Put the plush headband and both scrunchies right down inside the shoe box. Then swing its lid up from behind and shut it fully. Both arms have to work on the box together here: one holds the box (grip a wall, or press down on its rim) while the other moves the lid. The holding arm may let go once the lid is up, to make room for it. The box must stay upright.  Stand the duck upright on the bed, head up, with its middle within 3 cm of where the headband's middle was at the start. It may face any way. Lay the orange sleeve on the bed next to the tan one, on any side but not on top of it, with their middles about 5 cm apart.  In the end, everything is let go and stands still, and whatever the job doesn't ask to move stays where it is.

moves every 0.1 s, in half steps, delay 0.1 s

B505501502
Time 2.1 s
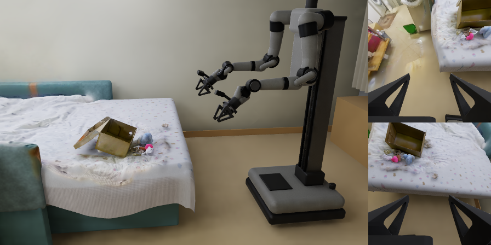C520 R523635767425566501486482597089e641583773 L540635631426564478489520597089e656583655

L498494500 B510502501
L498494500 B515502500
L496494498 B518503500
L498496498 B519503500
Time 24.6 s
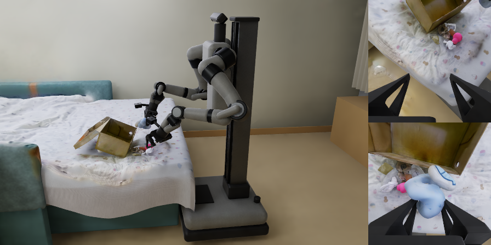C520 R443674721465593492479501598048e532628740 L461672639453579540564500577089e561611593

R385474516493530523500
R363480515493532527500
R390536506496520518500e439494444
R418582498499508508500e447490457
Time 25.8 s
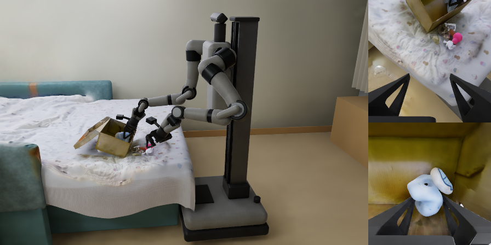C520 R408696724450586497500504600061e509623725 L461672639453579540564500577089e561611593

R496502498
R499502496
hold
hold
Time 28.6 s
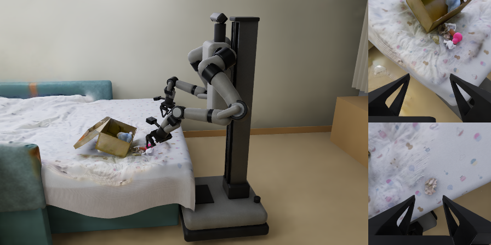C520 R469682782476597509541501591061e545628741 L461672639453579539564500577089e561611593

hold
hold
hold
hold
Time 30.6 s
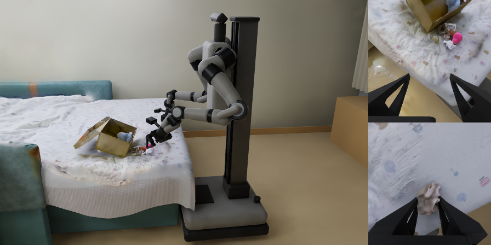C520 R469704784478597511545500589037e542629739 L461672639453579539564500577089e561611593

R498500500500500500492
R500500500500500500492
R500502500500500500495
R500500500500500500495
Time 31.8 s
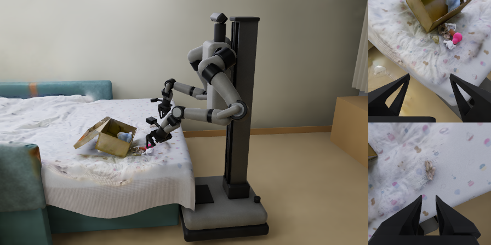C520 R464683777474596508538502592029e543629739 L461672639453579539564500577089e561611593

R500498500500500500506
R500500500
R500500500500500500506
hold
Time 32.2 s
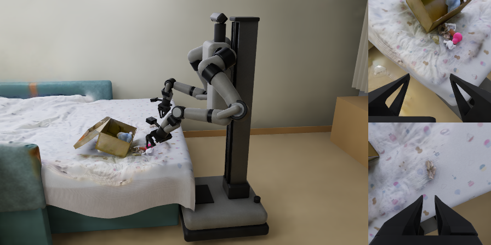C520 R463683777474596508538503592025e543629739 L461672639453579539564500577089e561611593

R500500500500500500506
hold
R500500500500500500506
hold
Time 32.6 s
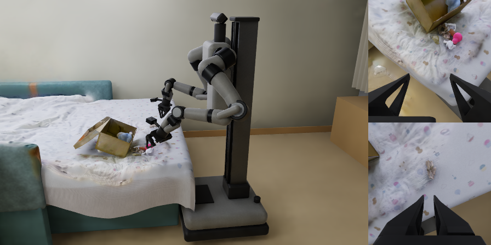C520 R463683777474596508538503592021e543629739 L461672639453579539564500577089e561611593

R500502500500500500506
hold
R500502500500500500506
hold
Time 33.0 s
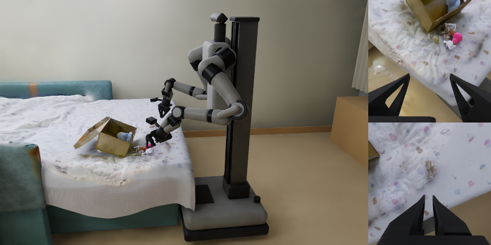C520 R463682777474596508538503592016e543629739 L461672639453579539564500577089e561611593

R500502500500500500506
R500502500
R500500500500500500506
hold
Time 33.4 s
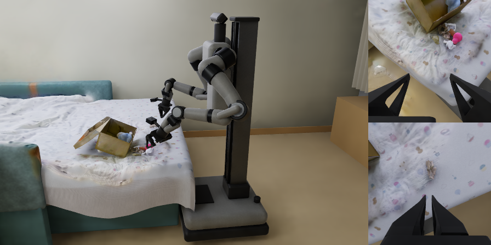C520 R463682777474596508538503592012e543629739 L461672639453579539564500577089e561611593

R500502500500500500506
hold
R500502500500500500506
R500500500
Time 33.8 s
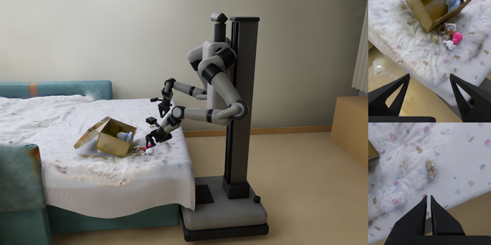C520 R463682777474596508538503592007e543629739 L461672639453579539564500577089e561611593

R500502500500500500506
R500502500
R500502500500500500506
hold
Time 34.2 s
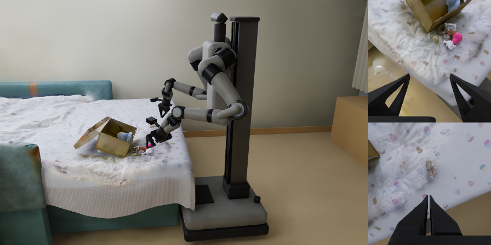C520 R463682777474596508538503592003e543629739 L461672639453579539564500577089e561611593

R500502500500500500506
hold
R500502500500500500506
hold
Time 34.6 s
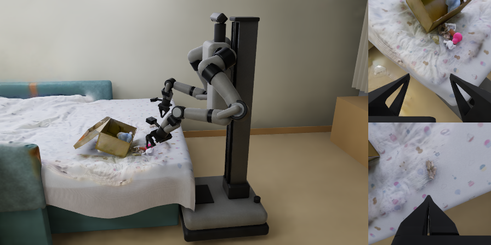C520 R463682777474596508538503592000e542629740 L461672639453579539564500577089e561611593

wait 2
R478506511501490496525
R459510523501478494525
R442506529501470494540
R439500535503470494527
R452500528503478494526
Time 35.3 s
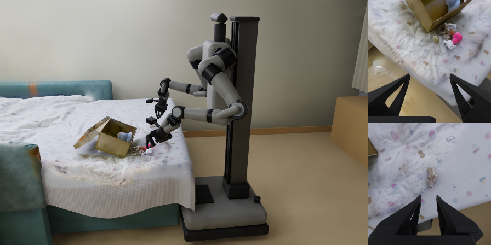C520 R456685780478597504524502597040e538624750 L461672639453579539564500577089e561611593

R465498522502484498514
R481500508500492500507
R494502501
R498504498
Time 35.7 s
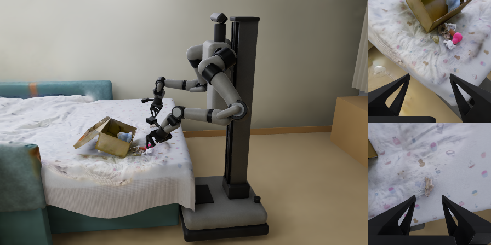C520 R450684784479598503516500599058e532619759 L461672639453579539564500577089e561611593

R500506498
R500506498
hold
hold
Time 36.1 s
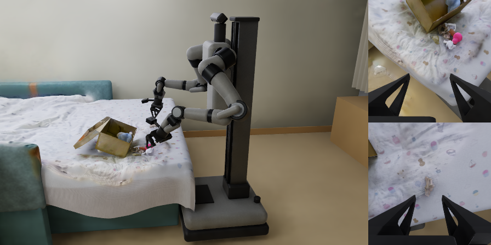C520 R451684784479598503516500599058e532619758 L461672639453579539564500577089e561611593

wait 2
R498532500
R496562499
R496576499
R490574501502500500500
R486554500
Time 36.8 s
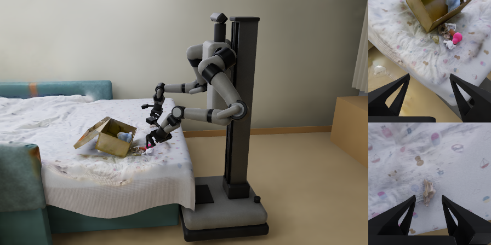C520 R450699784480598503515500599058e529619757 L461672639453579539564500577089e561611593

R484534502
R488514500502500502495
R494504497500500500495
R496502498500500500492
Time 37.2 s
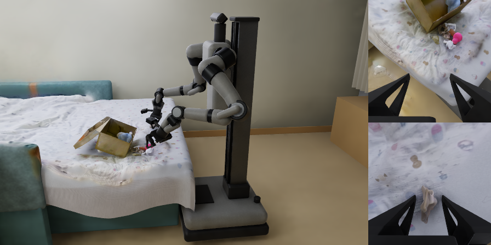C520 R449703784479598504515500599055e526619756 L461672639453579539564500577089e561611593

R496500498500500500492
R498502498500500500492
R500502498500500500492
R500502498500500500492
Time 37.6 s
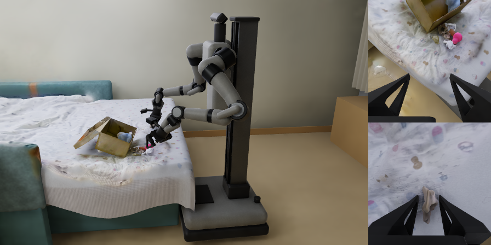C520 R448703784479598503515500599044e525619756 L461672639453579539564500577089e561611593

R500502500500500500492
R500502500500500500492
R500502500500500500492
R500500500500500500492
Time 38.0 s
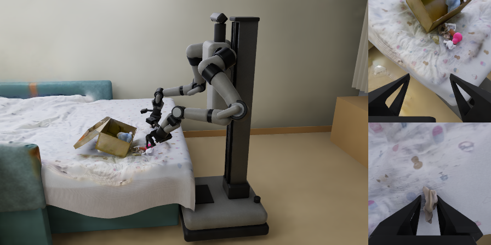C520 R448703784479598503515500599031e525619756 L461672639453579539564500577089e561611593

R500500500500500500492
R500502500500500500492
R500502500500500500495
R500502500500500500495
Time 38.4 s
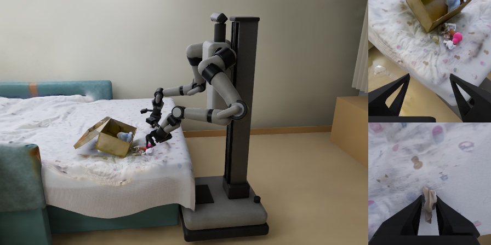C520 R448703784479598503515500599029e526619756 L461672639453579539564500577089e561611593

R498468498500500500506
R499434496
R486412480499498504500
R479410471499496506500
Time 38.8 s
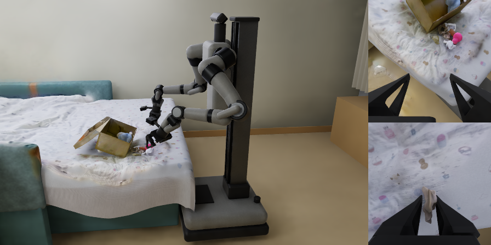C520 R447695782478598502514501599029e527620756 L461672639453579540564500577089e561611593

R482434465497496506500
R493460479
R501486490
R502496496e501498508
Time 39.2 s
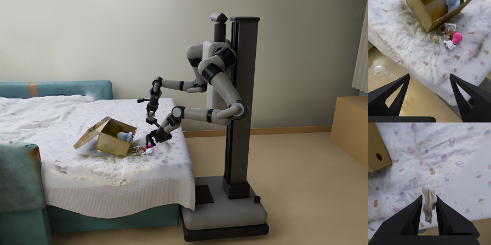C520 R443682776475597501512502599028e528620756 L461672639453579540564500577089e561611593

Re503496510
R501498508
R501502510
R501502508
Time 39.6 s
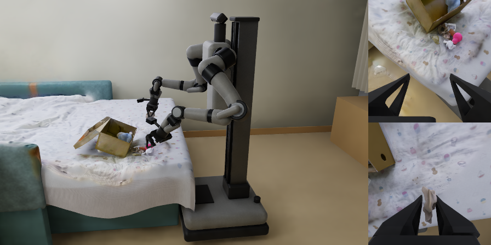C520 R443681775475597500512503599028e528619757 L461672639453579540564500577089e561611593

R501500504
hold
hold
hold
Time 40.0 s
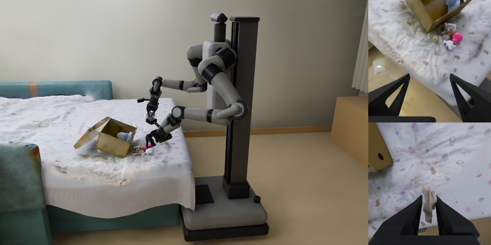C520 R443682776475597501512502599028e528619757 L461672639453579540564500577089e561611593

hold
R486498466498498504500
R474494434495496507500
R461490392493492511500
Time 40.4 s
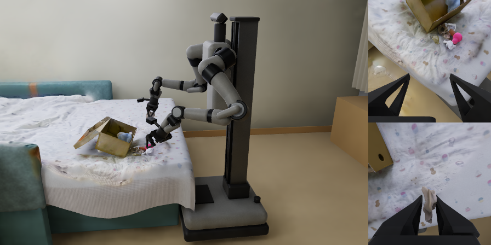C520 R442681774474597501512502599028e528620755 L461672639453579540564500577089e561611593

R455488375491492511500
R452484371491492511500
R451482377493492511500
R451482375493492511500
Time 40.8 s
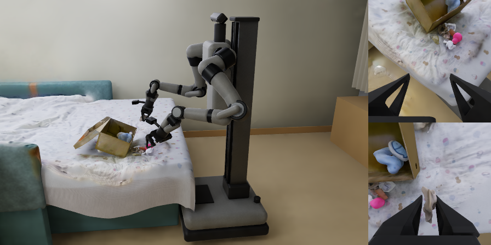C520 R434679750467594494506508600028e525625745 L461672639453579540564500577089e561611593

R451482377493492511500
R447480376490492513500
R447480376490492513500
R446496384493494511500
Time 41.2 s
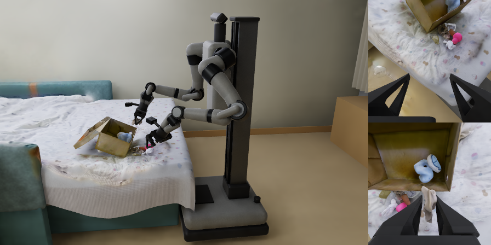C520 R425676725460591487499513599028e520627733 L461672639453579540564500577089e561611593

R444510388493494511500
R442548428497496508500e458488450
R442578462e448480463
R452588484
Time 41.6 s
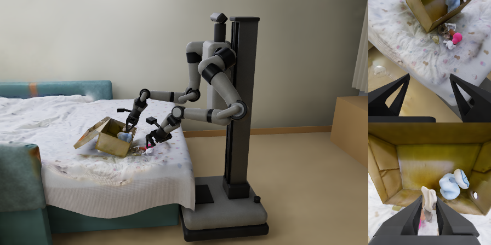C520 R414683708455588483494516599028e513625724 L461672639453579540564500577089e561611593

R455580488
R461552493
R469528490
R477512489498498502515
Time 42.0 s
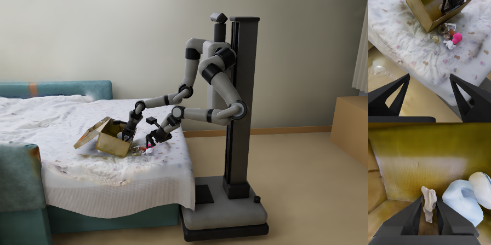C520 R408699707456588484494515599028e503619721 L461672639453579540564500577089e561611593

R487506492498500502516
R493500493498500502511
R497500496
R499500496
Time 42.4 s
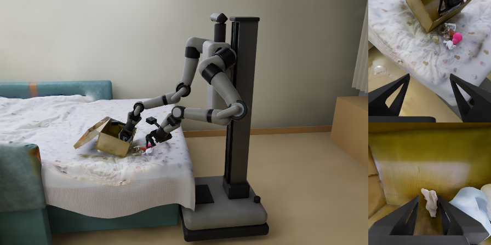C520 R406700706455588483494516599042e500617720 L461672639453579540564500577089e561611593

R497500496
R497500496
R497498496
hold
